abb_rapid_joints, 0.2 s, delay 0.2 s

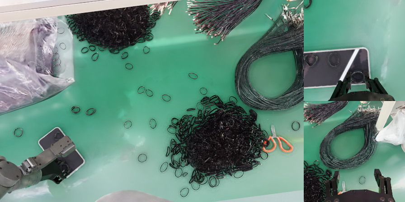R joints -5 18 22 -115 -10 56 47, 471 -332 213, 78 20 -59, 26 -97 2, 72. L joints -2 102 79 -129 -62 3 17, 138 330 28, 31 -18 -93, -52 -85 0, 27. Camera 123 37 896, 33 10 -94, 30 -95 0
T_ROB_R: MoveAbsJ [-4.9,18.0,21.7,-115.3,-9.6,55.8,47.5], vmax, fine, tool0;
T_ROB_R: g_MoveTo 72.4;
T_ROB_L: MoveAbsJ [-2.0,102.2,78.9,-128.7,-62.3,2.8,16.7], vmax, fine, tool0;
T_ROB_L: g_MoveTo 26.6;

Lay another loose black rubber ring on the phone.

T_ROB_L: MoveAbsJ [-1.9,101.8,79.0,-128.4,-62.1,2.7,16.8], vmax, fine, tool0;
T_ROB_L: g_MoveTo 41.6;
